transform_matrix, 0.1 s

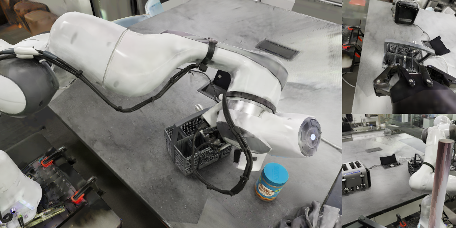R 511 -403 205, 26 67 -70, 96 -21 17, 45. Camera 67 -619 765, 52 46 -72, 66 -75 0
matrix: 0.031 0.964 0.265 0.511 0.715 -0.207 0.668 -0.403 0.699 0.168 -0.695 0.205; gripper: 0.045

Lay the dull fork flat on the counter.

matrix: 0.095 0.942 0.321 0.521 0.658 -0.301 0.690 -0.395 0.747 0.146 -0.649 0.195
